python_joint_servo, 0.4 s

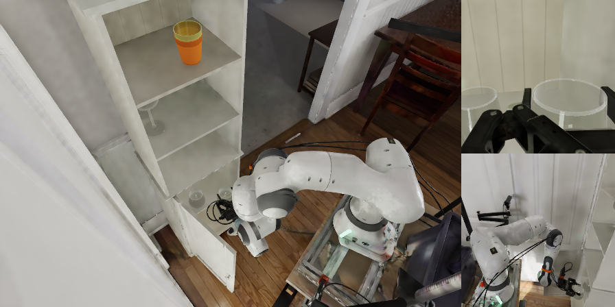R joints 35 85 0 -100 -122 91 5, 533 103 151, 92 -39 -9, -39 -92 1, 73. Camera 99 598 1385, 37 -46 -81, -78 -63 0
arm.servo_j([0.607, 1.482, 0.000, -1.750, -2.133, 1.582, 0.093])
arm.gripper.move(0.073)

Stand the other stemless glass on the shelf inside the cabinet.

arm.servo_j([0.543, 1.579, -0.071, -1.558, -2.227, 1.687, 0.067])
arm.gripper.move(0.033)
